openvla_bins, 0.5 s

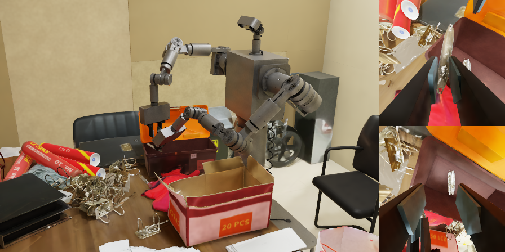R -171 37 2031, 0 94 34, 77 -22 60, 41. L -150 99 1947, -52 56 64, 61 -27 74, 14. Camera 934, 0 -94 -34

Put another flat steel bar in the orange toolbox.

128 128 128 128 128 128 123 133 117 162 131 135 133 0
